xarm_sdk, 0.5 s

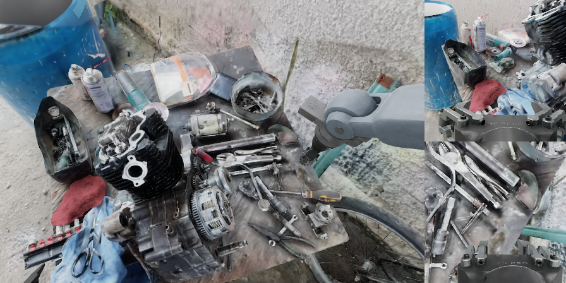R 450 -273 120, 16 -4 -99, 59 -79 12, 48. L 297 447 235, 74 -33 -59, -40 -92 2, 103. Camera 124 76 901, 48 -10 -87, -20 -98 0
right.set_servo_cartesian([449.6, -273.3, 120.1, 172.9, -6.0, 37.6])
right.set_gripper_position(393)
left.set_servo_cartesian([297.2, 447.3, 235.5, 178.1, -54.0, -21.9])
left.set_gripper_position(850)

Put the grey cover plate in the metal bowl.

right.set_servo_cartesian([324.1, -290.0, 109.6, 178.6, -1.6, 23.2])
right.set_gripper_position(484)
